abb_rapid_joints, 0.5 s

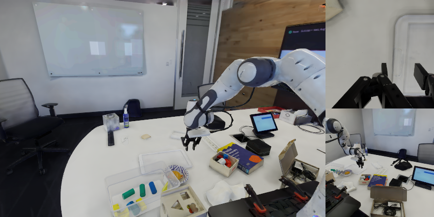R joints 11 55 2 -94 -4 148 17, 642 140 92, -3 -2 -100, 6 100 -2, 46. Camera -165 592 720, 89 -28 -36, -28 -96 3
MoveAbsJ [10.6,55.3,1.6,-93.8,-4.5,148.4,17.2], vmax, fine, tool0;
g_MoveTo 45.7;

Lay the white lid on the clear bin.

MoveAbsJ [10.8,59.6,1.9,-88.5,-4.2,148.7,16.7], vmax, fine, tool0;
g_MoveTo 45.9;
